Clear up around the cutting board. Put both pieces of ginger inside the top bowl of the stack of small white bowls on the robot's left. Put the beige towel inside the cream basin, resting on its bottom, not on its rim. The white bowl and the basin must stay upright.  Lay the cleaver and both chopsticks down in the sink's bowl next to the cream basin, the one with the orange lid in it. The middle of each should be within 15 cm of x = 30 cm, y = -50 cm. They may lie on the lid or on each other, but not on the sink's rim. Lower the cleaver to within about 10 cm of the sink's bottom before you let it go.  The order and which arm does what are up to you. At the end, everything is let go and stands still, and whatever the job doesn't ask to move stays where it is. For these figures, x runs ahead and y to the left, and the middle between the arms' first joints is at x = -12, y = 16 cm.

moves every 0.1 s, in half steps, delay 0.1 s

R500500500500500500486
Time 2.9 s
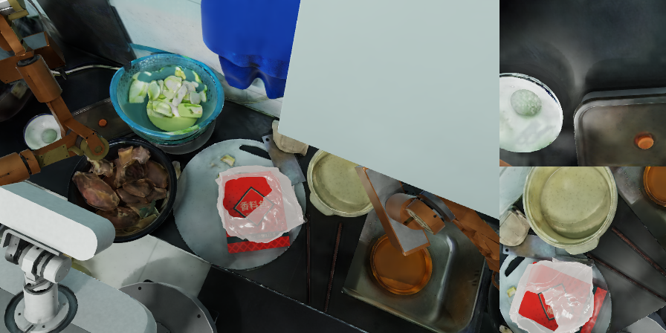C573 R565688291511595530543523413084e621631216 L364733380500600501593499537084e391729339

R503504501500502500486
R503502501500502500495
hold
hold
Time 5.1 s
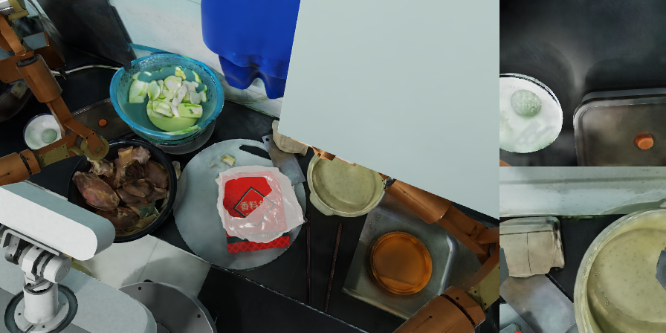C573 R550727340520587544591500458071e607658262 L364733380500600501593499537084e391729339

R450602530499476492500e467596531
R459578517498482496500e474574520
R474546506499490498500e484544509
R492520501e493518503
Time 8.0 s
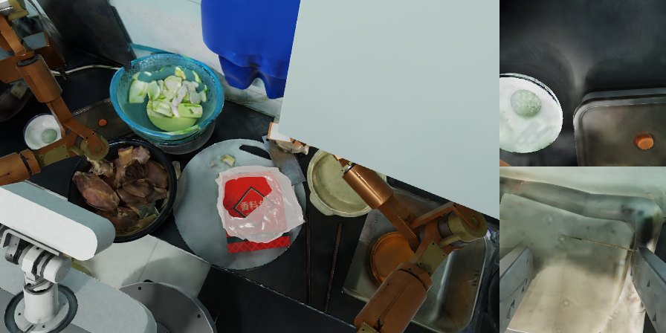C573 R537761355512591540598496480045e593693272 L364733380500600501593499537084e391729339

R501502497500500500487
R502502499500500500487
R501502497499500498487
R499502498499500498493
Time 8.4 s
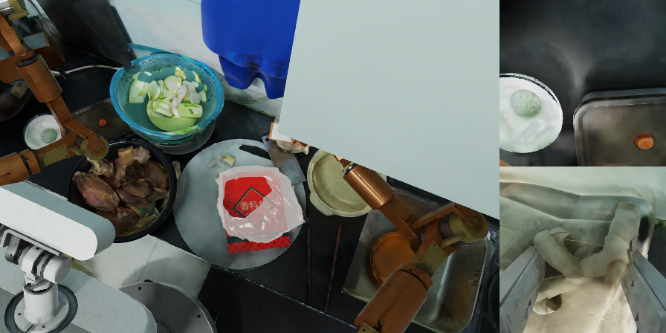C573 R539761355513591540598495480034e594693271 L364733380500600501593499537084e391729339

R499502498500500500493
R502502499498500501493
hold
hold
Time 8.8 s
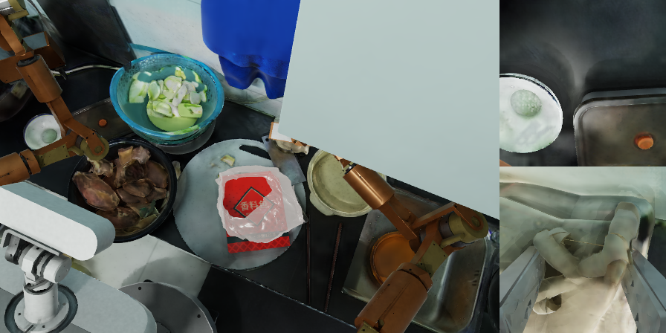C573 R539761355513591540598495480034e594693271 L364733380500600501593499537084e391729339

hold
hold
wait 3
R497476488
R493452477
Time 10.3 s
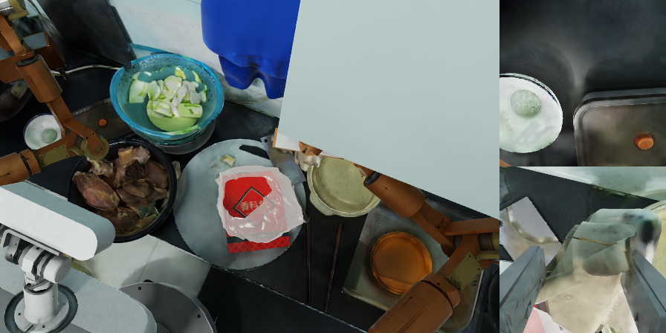C573 R540728336513592538598494481034e602676268 L364733380500600501593499537084e391729339

R506472484
R503492497
hold
hold
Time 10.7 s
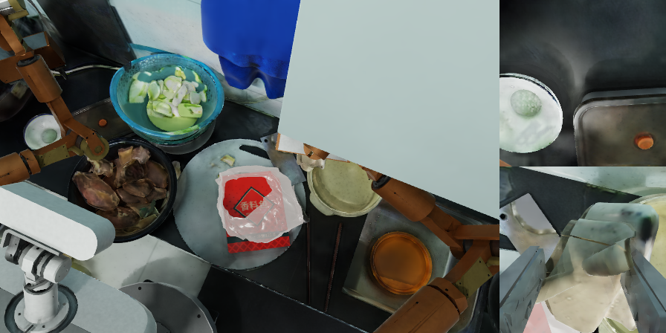C573 R540723333513592538598494481034e604672266 L364733380500600501593499537084e391729339

hold
hold
hold
hold
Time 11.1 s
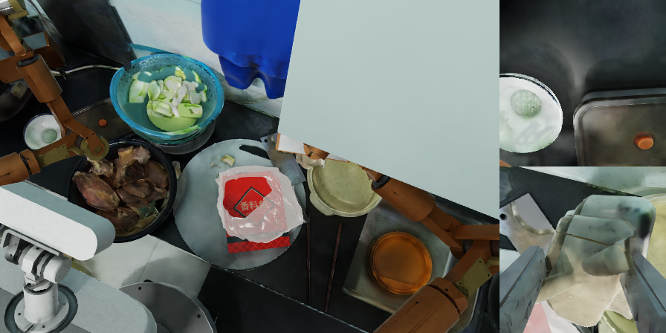C573 R540723333513592538598494481034e604672266 L364733380500600501593499537084e391729339

hold
hold
hold
hold
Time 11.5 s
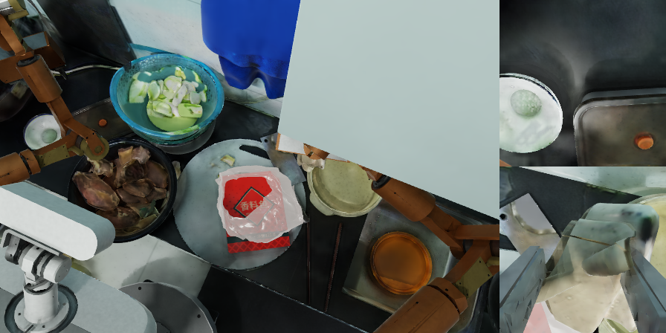C573 R540723333513592538598494481034e604672266 L364733380500600501593499537084e391729339

hold
hold
hold
hold
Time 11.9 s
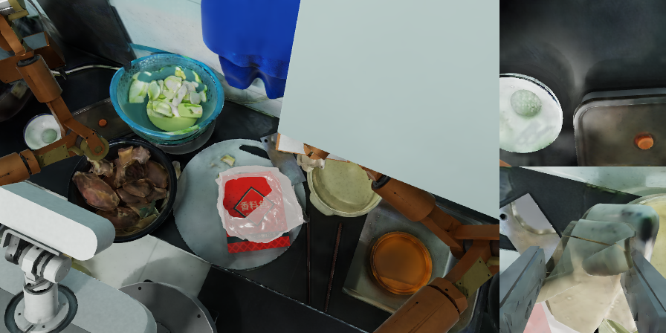C573 R540723333513592538598494481034e604672266 L364733380500600501593499537084e391729339

hold
hold
hold
hold
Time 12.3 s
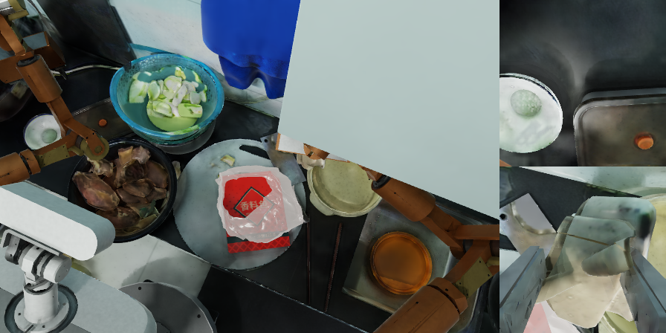C573 R540723333513592538598494481033e604672266 L364733380500600501593499537084e391729339

hold
hold
hold
hold
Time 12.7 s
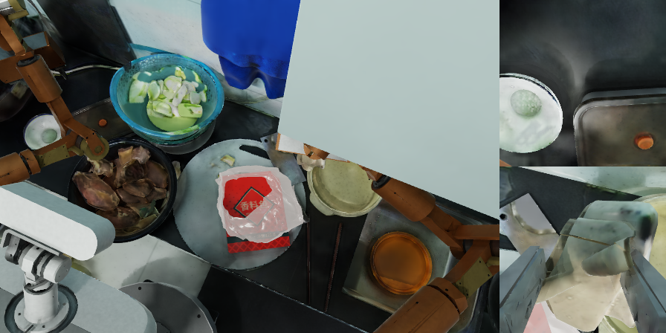C573 R540723333513592538598494481033e604672266 L364733380500600501593499537084e391729339

hold
hold
hold
hold
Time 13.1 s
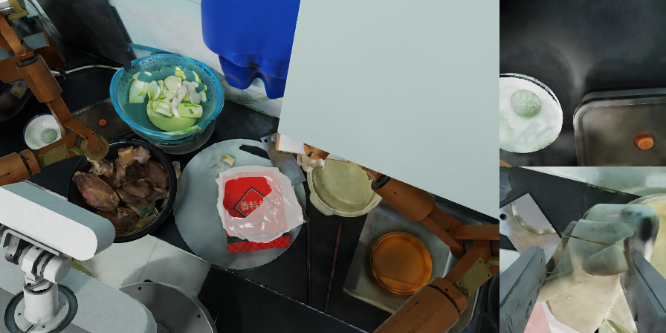C573 R540723333513592538598494481033e604672266 L364733380500600501593499537084e391729339

hold
R500500500502500499487
R500500500500500500487
R500500500500500500487
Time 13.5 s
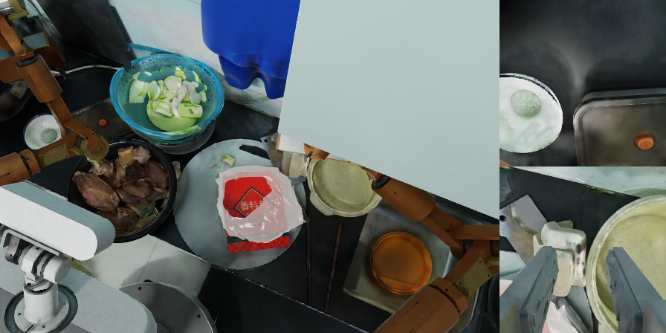C573 R541722333513591538598494480020e604672266 L364733380500600501593499537084e391729339

R500500500500500500489
R500502500500500500492
R500500500500500500495
hold
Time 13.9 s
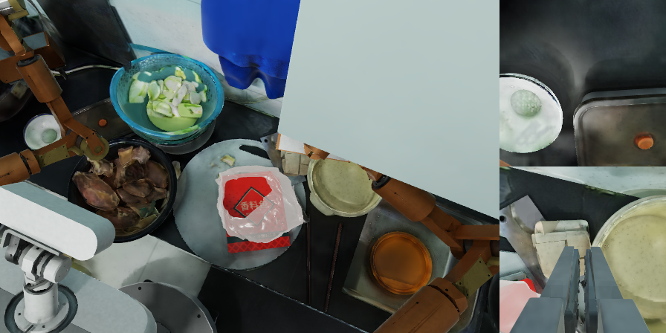C573 R541722333513591538598494480001e604672266 L364733380500600501593499537084e391729339

hold
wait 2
R508502494498500501500e505508491
R535506479491498504500e523524471
R569508463483496507500e540538444
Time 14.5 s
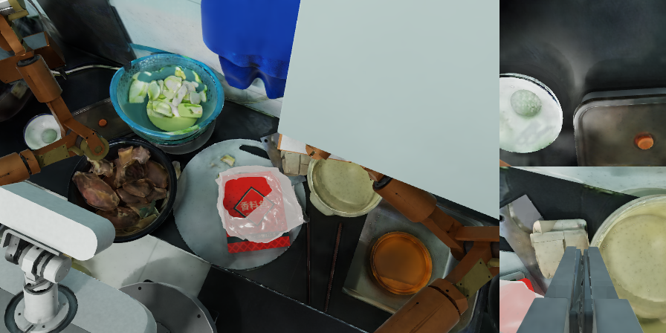C573 R542723332512592537598494481000e605674264 L364733380500600501593499537084e391729339

R591506449482494508500e549542425
R597502442483494505500e549534419
R588500446486494504500e540522429
R559498465492496501500e526512452
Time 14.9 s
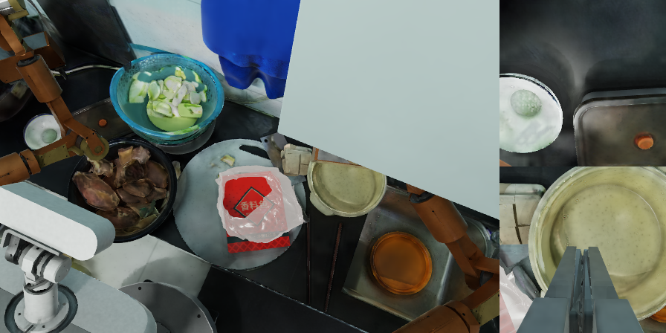C573 R560723322507596526599497487000e613681251 L364733380500600501593499537084e391729339

R524500484e509504481
R504502494
hold
hold
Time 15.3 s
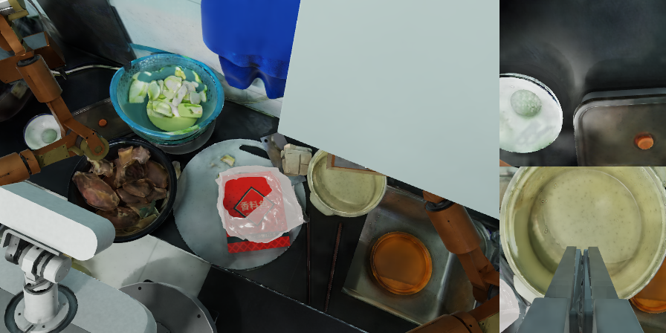C573 R566723319507597524599496487000e616682246 L364733380500600501593499537084e391729339

hold
R505518502e502506490
R520568502499502503500e510522468
R535620496e517536443
R549644482e520536429
R549632473499500498500e519528431
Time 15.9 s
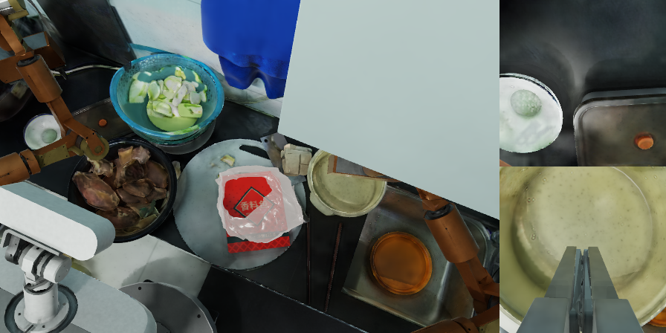C573 R570739319504597524599499488000e618687239 L364733380500600501593499537084e391729339

R536590476e511516454
R516538487e505504481
R503508497
hold
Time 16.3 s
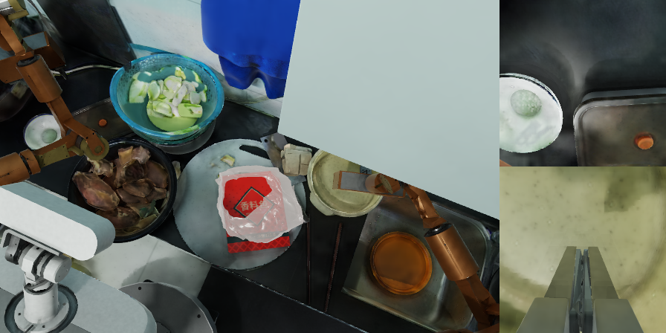C573 R576755315505597523599498487000e621690230 L364733380500600501593499537084e391729339

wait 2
R500498500500498500540
R500496500500498500540
R500476496500500500537
R498458490500500500514
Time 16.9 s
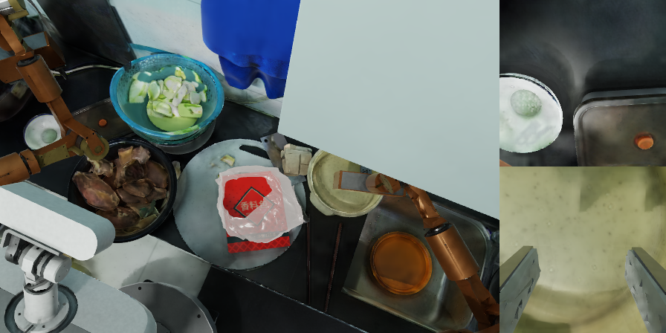C573 R576754315505597523599497488045e621690230 L364733380500600501593499537084e391729339

R498454490
R498458490
R500476494
R500492500
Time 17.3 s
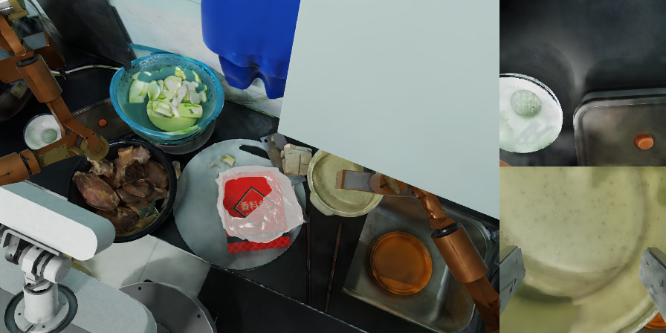C573 R575746313505597524599497488054e622686230 L364733380500600501593499537084e391729339

hold
hold
R491478499497494497460
R485454500494488496460
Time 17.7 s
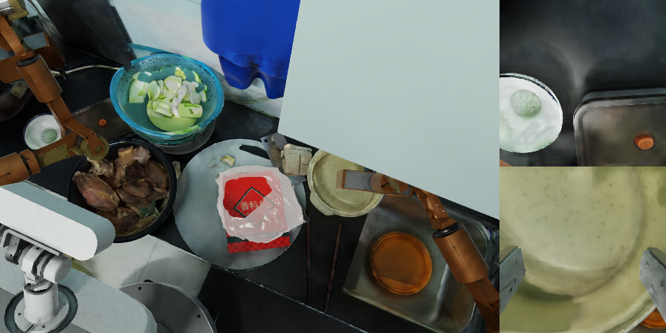C573 R576745313506597523599496489045e622685231 L364733380500600501593499537084e391729339

R478436505494484496471
R477428503494484496487
R477436503496486495500
R482446503497488497500
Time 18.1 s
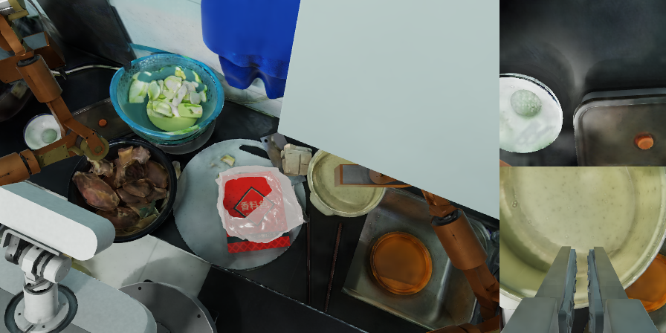C573 R572732313507598519600493499004e620684238 L364733380500600501593499537084e391729339

R490470502497492499500e496484517
R497492503e502488504
R501498502
hold
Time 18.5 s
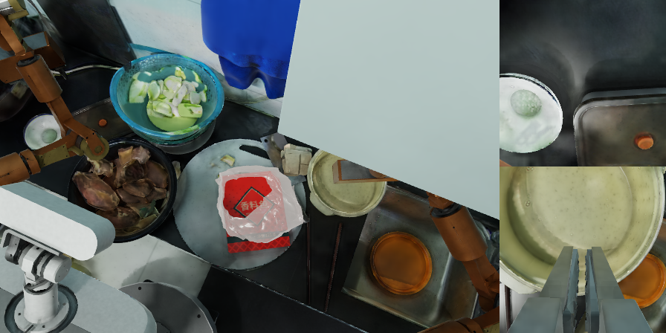C573 R570726313507598518600492504002e618682242 L364733380500600501593499537084e391729339

hold
R480504500497494499500e492506516
R435514499490478496500e467522557
R387518499484462492500e436532602
R366510495482454488500e414530622
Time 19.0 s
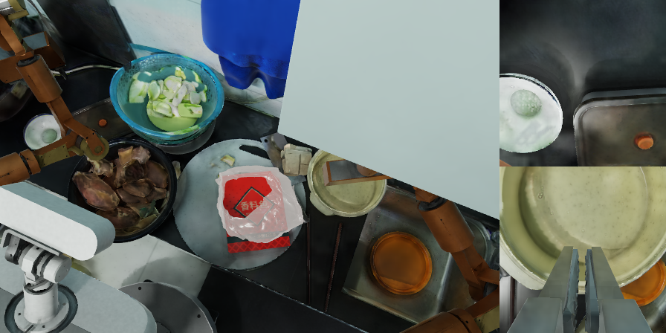C573 R561729313508599513598490515002e613684249 L364733380500600501593499537084e391729339

R378500492483454485500e411520613
R420496494491468489500e434510575
R467496499498488496500e473502529
R494498500
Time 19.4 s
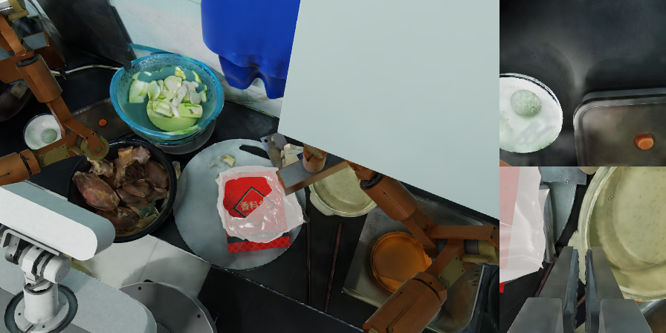C573 R540729311513599507590485542002e599688268 L364733380500600501593499537084e391729339

hold
hold
hold
R500504511499492503540
R500508520500482506540
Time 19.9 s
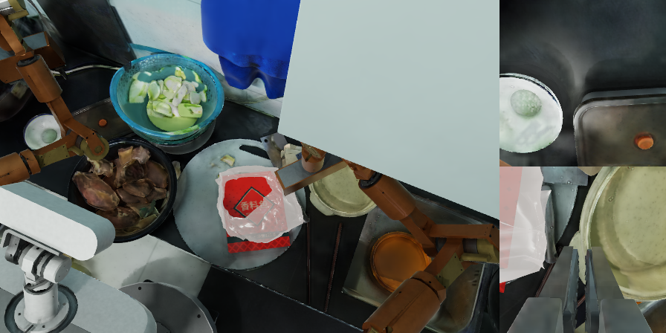C573 R540729312513599507589485543012e599688269 L364733380500600501593499537084e391729339

R499510524501480508540
R502512525501480508540
R501510523501482508528
R501510523503482507507
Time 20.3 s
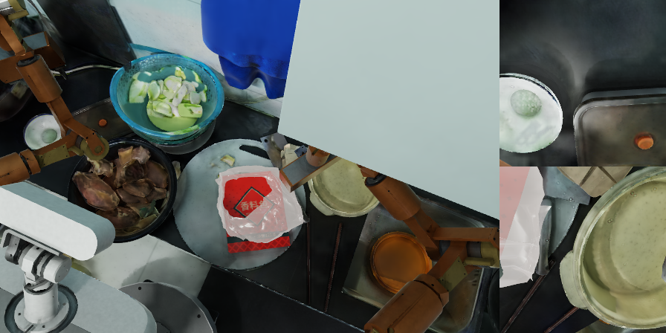C573 R540731317507599509582489556080e600689267 L364733380500600501593499537084e391729339

R500512526501480508500
R500512526501478508500
R500506515502488504500e507492495
R500506515500490504500e507490495
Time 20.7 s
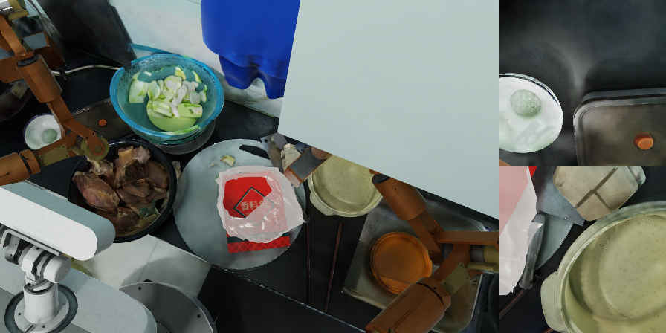C573 R540733322500599511574492567083e602689265 L364733380500600501593499537084e391729339

R500508522500482506500
R501508523501482508500
R500506515502490506500
R501506513502490504500
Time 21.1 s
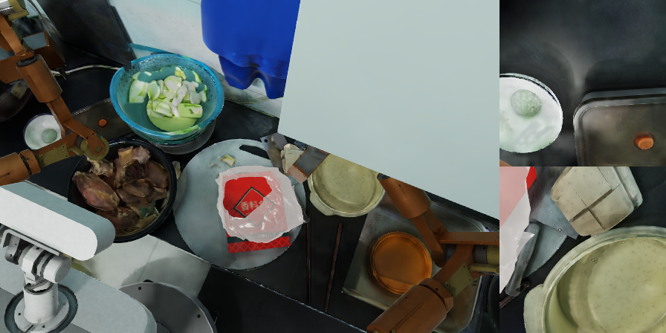C573 R540735326494599512566495575083e603689264 L364733380500600501593499537084e391729339

R501506517500486504500
R501506517500486506500
R500506515502488506500
R501506513502490504500
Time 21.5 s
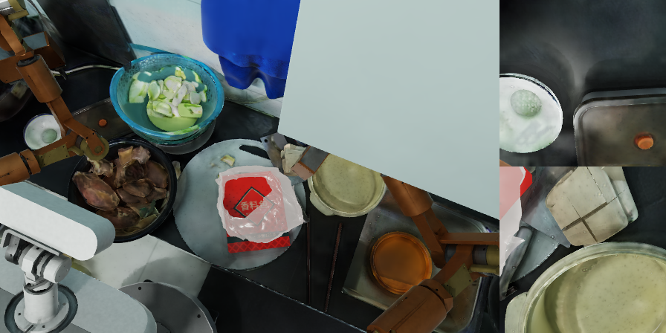C573 R540736329489599512558497581083e603689263 L364733380500600501593499537084e391729339

R499504507
R499504507499496503500
R499504509499492503500
R500504511502492504500
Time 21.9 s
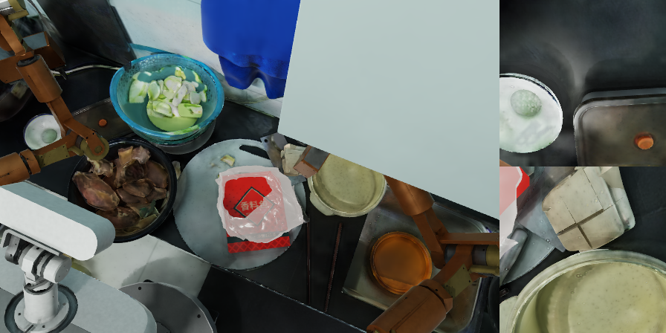C573 R540737331487599511554498584083e603690263 L364733380500600501593499537084e391729339

R499502509502494504500
R500502506499494503500
R500502506501494502500
R500504506501494502500
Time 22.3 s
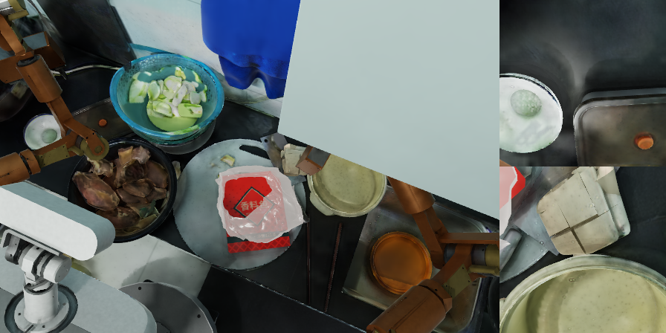C573 R540738333484598511550498587083e603690263 L364733380500600501593499537084e391729339

R499502507
R500502506501496502500
R500502504
R499502503
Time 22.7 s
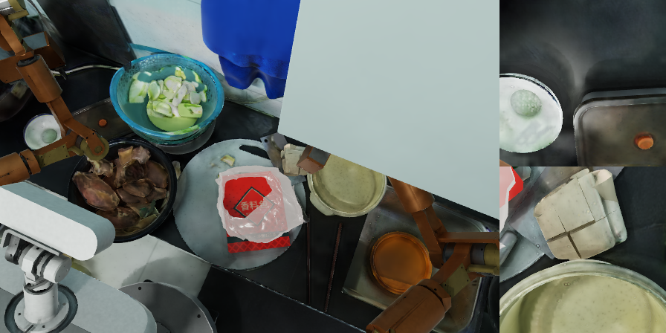C573 R540738334483598511547499588083e602691263 L364733380500600501593499537084e391729339

R500500504500496500500
R500500504
R500502504499496503500
R500502504
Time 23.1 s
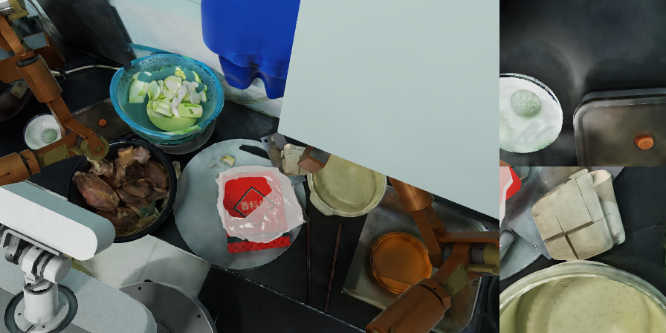C573 R540739335482598510545499589083e602691264 L364733380500600501593499537084e391729339

R500502504501498502500
R500500504501496502500
R500502504
R500502504501496502500
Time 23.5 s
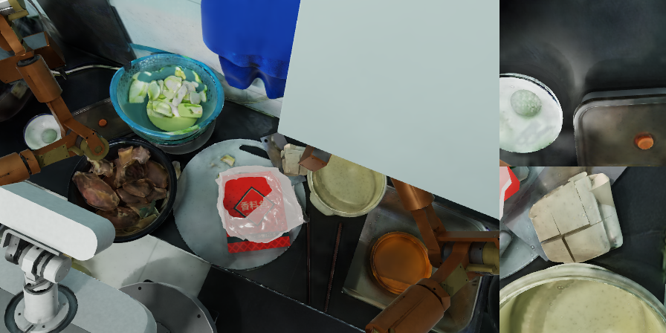C573 R540739336481598510543500590083e602691264 L364733380500600501593499537084e391729339

R500500504
hold
hold
hold
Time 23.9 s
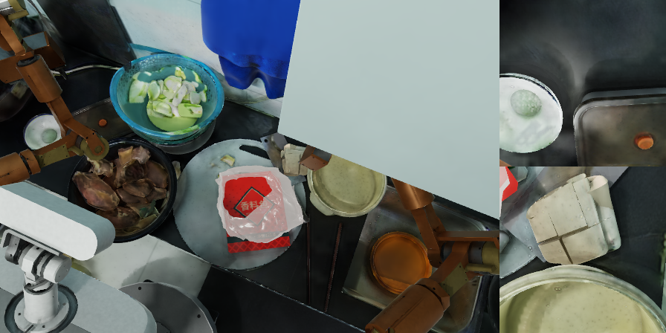C573 R540739336480597510541500591083e601692264 L364733380500600501593499537084e391729339

hold
R489530505500490500500e493504505
R471600508498468496500e482512514
R463650505498452494500e472516522
R472624501498462494500e476512521
R488554498498486496500e489504509
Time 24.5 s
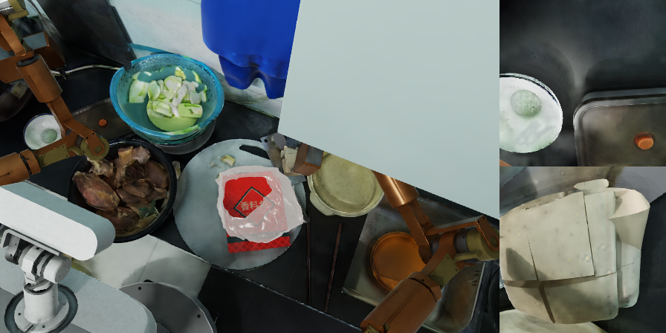C573 R535757338479598505521500598083e599694266 L364733380500600501593499537084e391729339

R498510501
hold
hold
hold
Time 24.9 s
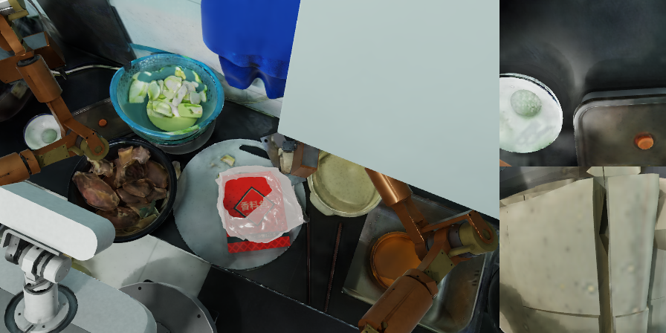C573 R533764338480598503515500599083e597694268 L364733380500600501593499537084e391729339

R500500500500500500492
R500500500500500500492
R498500501500500500485
R500500500500500500485
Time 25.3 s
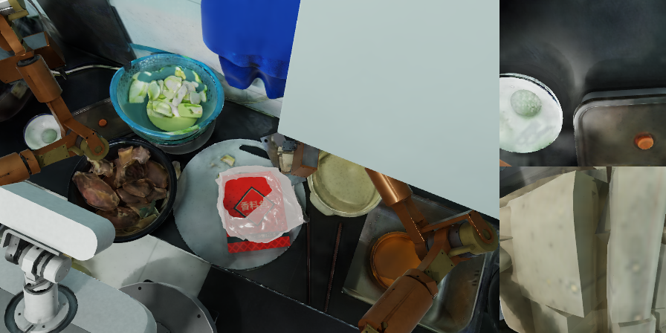C573 R533763338480598503515500599077e597694268 L364733380500600501593499537084e391729339

R500500500500500500485
R500500500500500500485
R500500500500500500485
R500500500500500500485
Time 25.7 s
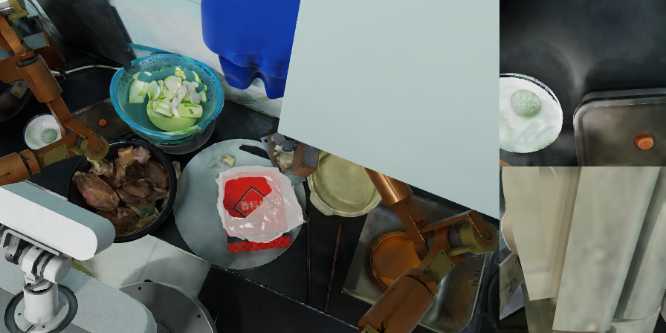C573 R533763338480598503515499599052e597694268 L364733380500600501593499537084e391729339

R500500500500500500485
R500500500500500500485
R500500500500500500485
R500500500500500500485
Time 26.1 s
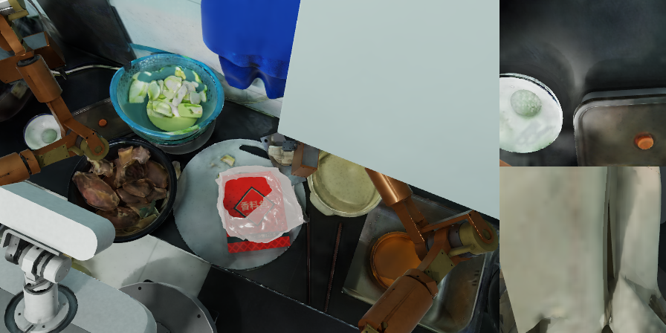C573 R533763338480598503515500599037e597694268 L364733380500600501593499537084e391729339

R500500500500500500492
R500500500500500500492
R500500500500500500492
hold
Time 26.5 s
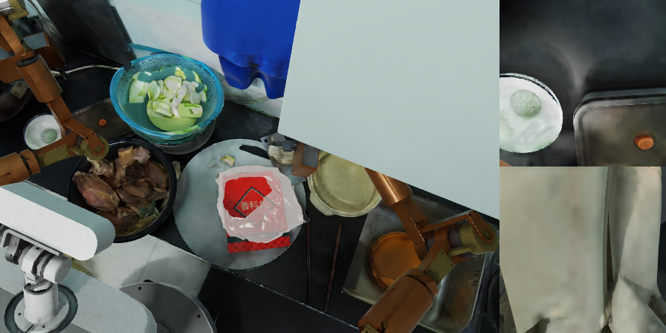C573 R533763338480598503515500599037e597694268 L364733380500600501593499537084e391729339

hold
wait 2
R494474502
R489446505
R490422498501508502490
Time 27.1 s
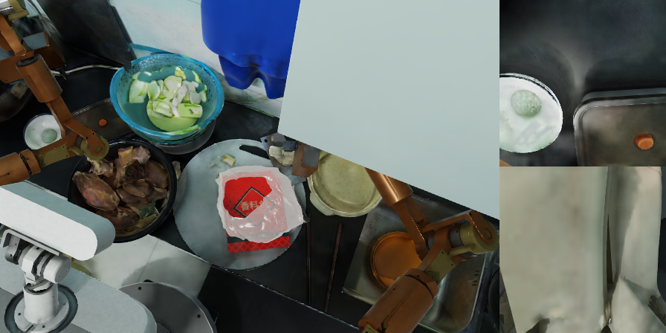C573 R534761338481598503515500599037e597693268 L364733380500600501593499537084e391729339

R493406488502516504490
R509406479502520504490
R520410474502522504490
R522428476501518502490
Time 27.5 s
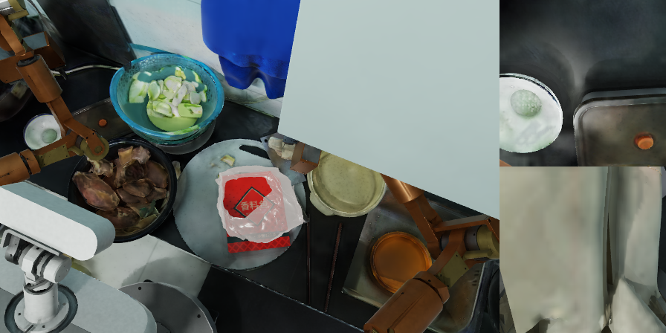C573 R533743335479598506527500596037e601685267 L364733380500600501593499537084e391729339

R524446479501514502490
R515472489501508502490
R506492498
hold
